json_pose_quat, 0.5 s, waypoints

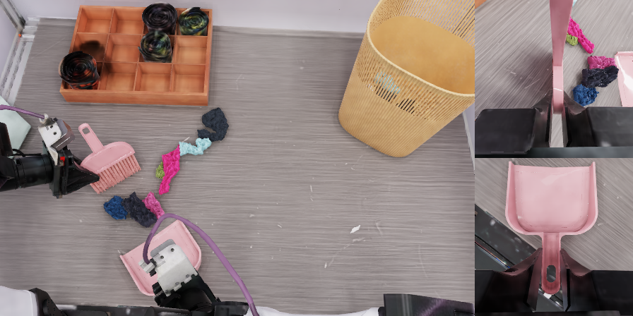R 78 59 66, 53 43 -73, 63 -78 0, 25. L 304 272 64, 43 -77 -47, -77 -58 25, 10. Camera 4 -33 863, 40 1 -92, 5 -100 2
{"right": {"position": [0.078, 0.059, 0.066], "rotation": [0.123, -0.877, -0.308, -0.348], "gripper": 0.025}, "left": {"position": [0.304, 0.272, 0.064], "rotation": [0.323, 0.794, -0.324, 0.399], "gripper": 0.010}}

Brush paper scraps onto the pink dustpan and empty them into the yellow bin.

{"right": {"position": [0.080, 0.055, 0.063], "rotation": [0.111, -0.879, -0.310, -0.345], "gripper": 0.000}, "left": {"position": [0.300, 0.270, 0.064], "rotation": [0.332, 0.794, -0.321, 0.396], "gripper": 0.000}}
